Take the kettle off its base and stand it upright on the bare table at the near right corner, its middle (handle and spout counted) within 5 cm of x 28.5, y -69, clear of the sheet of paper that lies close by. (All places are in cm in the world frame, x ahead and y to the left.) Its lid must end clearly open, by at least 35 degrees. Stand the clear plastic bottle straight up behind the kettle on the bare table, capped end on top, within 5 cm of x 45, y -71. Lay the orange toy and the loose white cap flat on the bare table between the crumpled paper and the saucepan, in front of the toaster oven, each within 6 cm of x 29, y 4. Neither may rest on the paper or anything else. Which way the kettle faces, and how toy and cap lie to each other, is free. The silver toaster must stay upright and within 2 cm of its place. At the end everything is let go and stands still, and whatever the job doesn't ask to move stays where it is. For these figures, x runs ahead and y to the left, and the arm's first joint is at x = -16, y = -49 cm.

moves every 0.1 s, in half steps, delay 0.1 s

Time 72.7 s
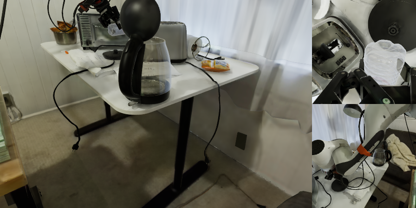C528 R451533516550586496430544557059e391419418

R504494511
R503496510
R502498508
R502500506
R502500506
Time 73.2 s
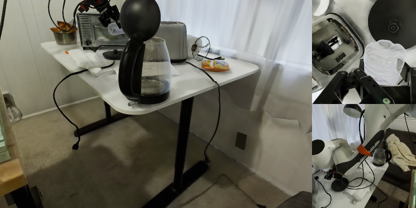C528 R451532517551586497430544556059e391419418

R502500506
R501500504
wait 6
R472510497506510504490
R443514491511518507490
R429518487513520508490
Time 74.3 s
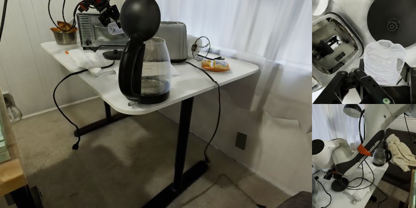C528 R450532518551586498431543558059e390419418

R411520478514522512490
R402520471516524516490
R394516465518526517490
R420506467515520514490
R417504464515520514490
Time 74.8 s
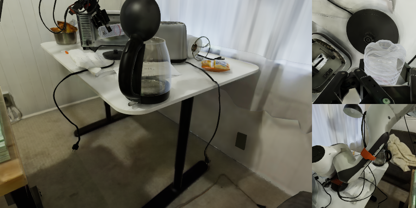C528 R436536519547588499438534571059e388418418

R412504461516522516490
R399508459519526519490
R421504463513520515490
R418506461515520514490
R414506461516522516490
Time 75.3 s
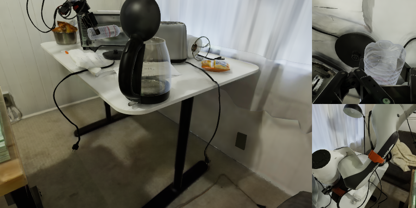C528 R421539516542591502446523581059e384414415

R403510460518526517490
R423506462513520515490
R422510460513518515490
R419516459513518515490
R410522456513520515490
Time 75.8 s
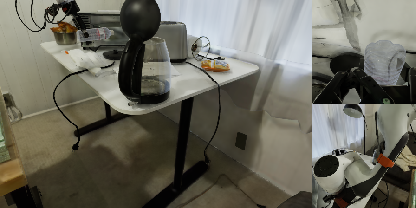C528 R408542514537593506454513588059e381412414

R428516458510516511490
R427522456507514510490
R427526456507514510490
R427530456509512510490
R441524460507510508490
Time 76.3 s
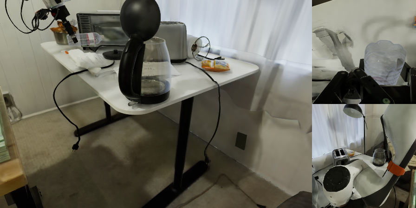C528 R393548510533594509462504592059e377412413

R457528465506508506490
R476530472505506503490
R487534479505504503490
R492536482
R495534485
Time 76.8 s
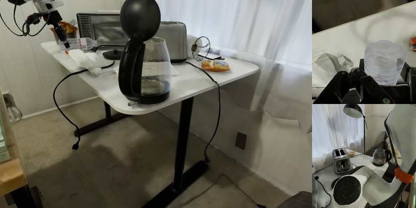C528 R386553507531595510465502594059e375412414

R496528487
R496524489
R497520490
R497520490503502501490
R499518492
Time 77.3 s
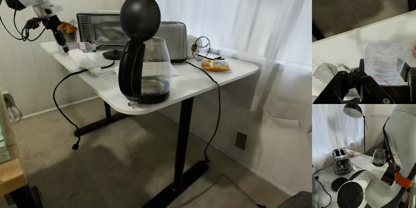C528 R384558506530595510465501594059e374414416

R502514493
R504508492
R504504494
R504502494
R504502494
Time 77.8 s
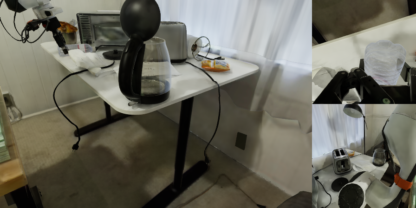C528 R384559505529595510466501594059e374415417

R504502494
R504502492502500499523
R502502493500500500523
R502500493500500500523
R501498496500500500517
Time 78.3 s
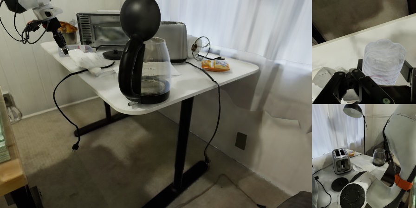C528 R384560505530595511466500594069e373415417

R501498497500500500508
hold
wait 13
R507502502495502512500
R516502505491502524500
R524504509487502538500
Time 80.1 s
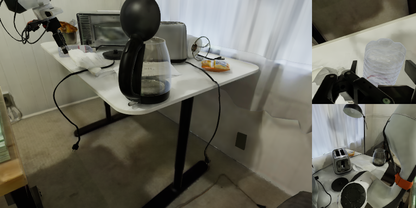C528 R385560505529595510466500594082e375415416

R532502513484500547500
R533502519483500552500
R530504522481500552500
R523508526482500554500
R516516529482500556500
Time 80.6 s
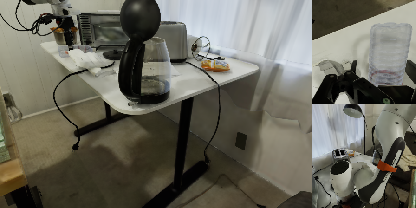C528 R393559504504600501469500595082e389416415

R509520533482500556500
R505522534485500551500
R501520535488500546500
R492516534493500536500
R490514533494500533500
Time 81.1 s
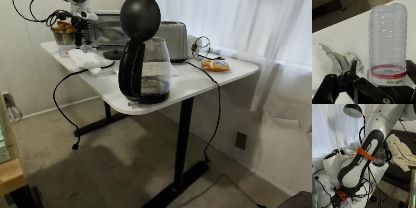C528 R399560505478597491469502595082e403422417

R489510531493500536500
R493508530491500539500
R497506530493502538500
R497508530497502530500
R492508528500502525500
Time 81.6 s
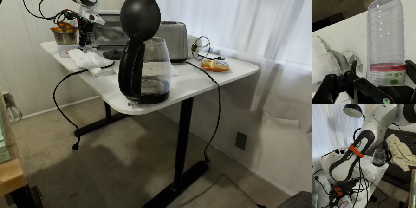C528 R400560506467593486469503595082e408428418

R485506524500500519500
R480502523501500516500
R480500521501500516460
R483500520501500515460
R488502516502500512460
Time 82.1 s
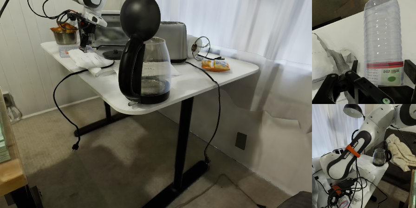C528 R399561507461591486469502595070e410431419

R496502514502500508460
R499504509502500506460
R499504503501500502460
R499506498500500500460
R499506498499500498460
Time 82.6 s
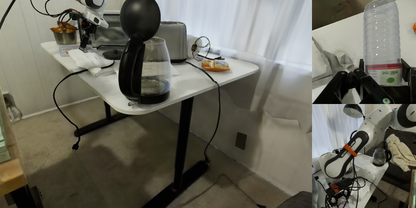C528 R399560509458590487469500595060e411433420

R499506496
R499506498
R499506498
R499506498
R499506498
R499504498
R499504498
R499504498
R499504498
R501504497
R501504497
R501504497
R501504497
R501504497
R501504497
R501504497
R503504497
R511464488
R520424479
R543386459499504492490
R564350437498506488490
R556364438496506489490
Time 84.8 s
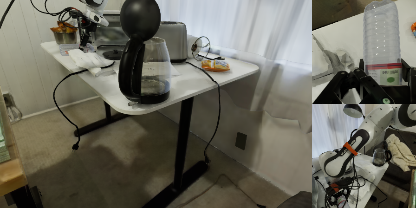C528 R400556509459590487469499595059e410431419

R558382427493510485490
R557406423493512483490
R561420417491514480490
R552434426493512483490
R560436424491512480490
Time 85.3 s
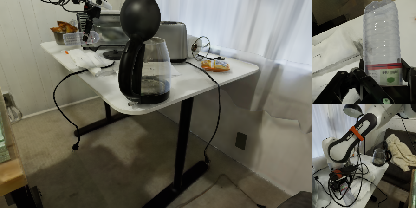C528 R411542501466593488474503597059e408418410

R568438423492514475490
R577438418491514471490
R563442429494512475490
R565442428494514475490
R567442428495514472490
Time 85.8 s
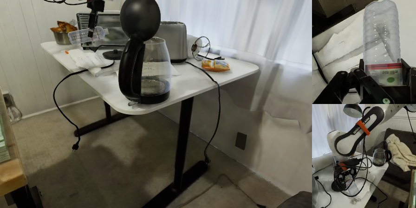C528 R422536492476596485481510598059e405411404

R577442425495516470490
R565448435498514473490
R565448435497514472490
R569448434496514470490
R576448429495516466490
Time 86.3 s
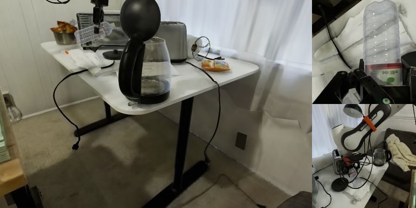C528 R434532482488598483490516598059e402406398

R563452440497514472490
R564454439497514472490
R568454438498516469490
R577454433497518465490
R561458442497514472490
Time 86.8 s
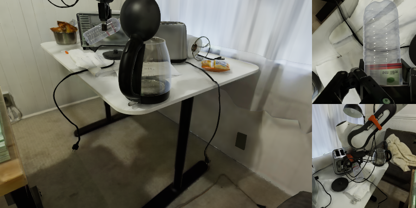C528 R447528473502598479501521598059e400403394

R561460442496514470490
R566460443498516467490
R575460438497518463490
R580462434496518461490
R583464433495518459490
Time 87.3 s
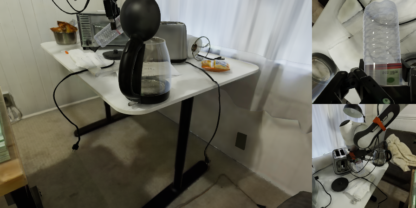C528 R460525464518595474513524596059e399401391

R576466437496518461490
R577468439496518461490
R577468439498520461490
R574468444498518463490
R576470444498518463490
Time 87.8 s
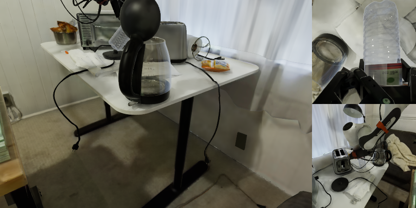C528 R477524453536587466530524592059e399401390

R578472443496518461490
R576474448497518463490
R580478447497520463490
R583478444494520462490
R581476446494520462490
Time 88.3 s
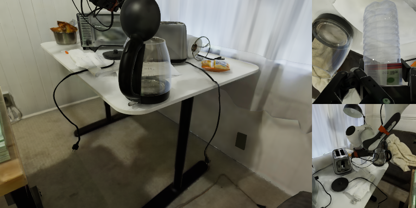C528 R489522444548578460542519588059e401402391

R584474448491520461490
R588470448491522461490
R588468453491520461490
R592472453491520461490
R593476451491520461490
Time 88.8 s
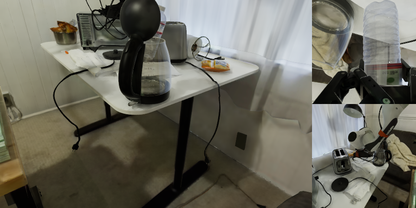C528 R503522435558565452555513583059e404405394

R595478450491520461490
R595494455491518465490
R594508459493516471490
R593520462493514473490
R577514471495510478490
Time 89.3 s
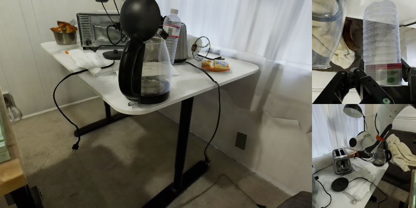C528 R518526425564552443564505576059e411412400

R570518475496508482490
R563520482498506486490
R560518483500506487490
R556516484500504487490
R549508488501502489490
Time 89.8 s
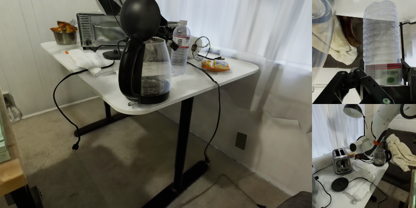C528 R525533421564546439567504574059e416419405

R541506495503502491490
R534506500504502492490
R530504501504500494490
R527502500504500494490
R527502498504500494490
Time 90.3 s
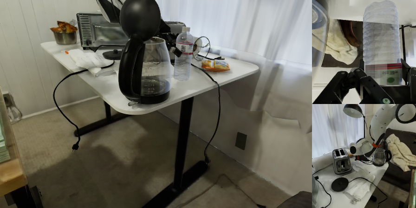C528 R528538420565544438568503573059e418424408

R527502498504500494490
R527502498504500494490
R525496498504500494490
R525490500504500494490
R523488499
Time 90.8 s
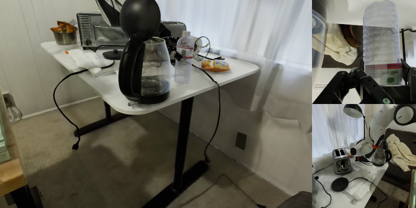C528 R529541419565544438568503574059e419426409

R521488500
R521488500
R521488500
R518488498
R513490500502500499525
R504494501502500499525
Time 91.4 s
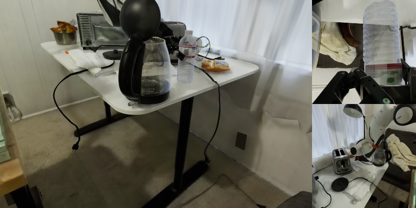C528 R531540419566543439568501574059e420426408

R499498503501500502525
R495500504501500502519
R493500504501500502510
R494498502
R497496497
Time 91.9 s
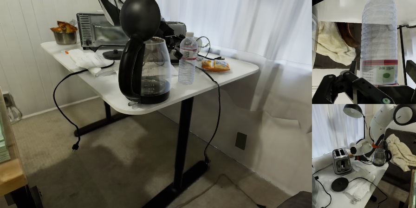C528 R532540420566544439568500574084e420426408

R497496497
R498496494
R497496497
R497496499
R496496499
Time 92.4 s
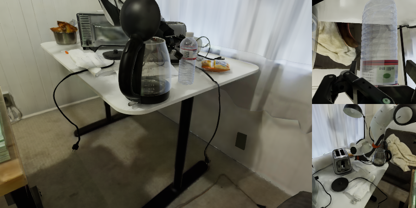C528 R532540419566544439568500574084e421426408

R496496499
R495498497
R495500497
R496500495
R496500495
R496500495
R494500496
R497500497
R497500497
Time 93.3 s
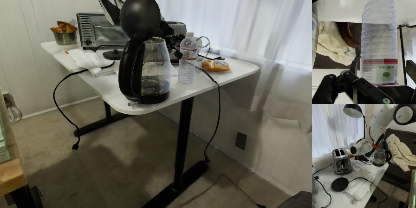C528 R532540419566544439568500574084e420426407

R497498499
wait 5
R479488519
R460474538
R460472538
R448452548
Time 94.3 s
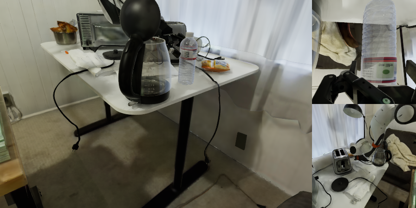C528 R528538423566545439568500574084e418424407

R439436551
R435418553
R433404553
R452426534
R471454516
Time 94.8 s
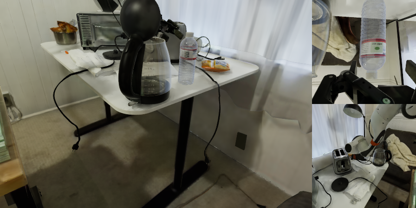C528 R519526432566544439568500574084e412418407

R487484500
R498502492
R501506496
R504504499
R507500502
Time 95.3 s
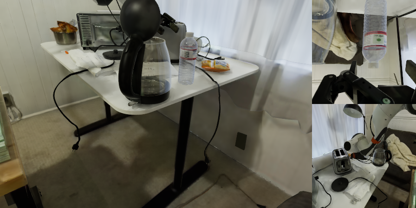C528 R516522433566544439568501574084e409415405

R508500504
R506500504
R504500507
R504500507
R504500507
R504502507
R504502507
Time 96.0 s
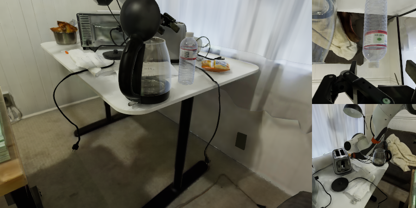C528 R516522432566544439568501573084e409415405

R502504506
R501504504
R501504502
hold
hold
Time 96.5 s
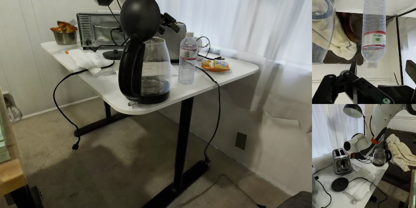C528 R516522433566544439568501574084e410415405

hold
hold
hold
hold
hold
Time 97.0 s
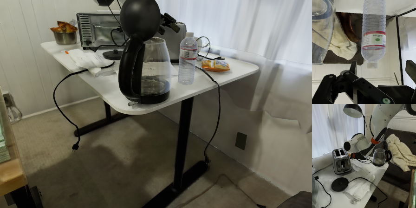C528 R517522433566544439568500573084e410415406

hold
hold
hold
hold
hold
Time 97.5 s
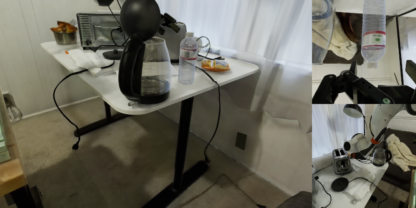C528 R517522433566544439568500573084e410415406

hold
hold
hold
